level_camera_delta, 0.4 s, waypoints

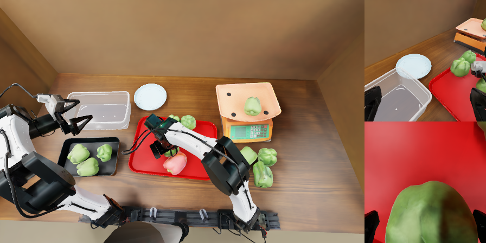R -68 791 291, -5 99 10, 86 0 51, 95. L -370 556 353, 69 29 66, 70 -3 -72, 93. Camera 845, 0 88 48, 100 0 0

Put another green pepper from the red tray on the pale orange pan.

R506513497496501498501 L500500500500500500501
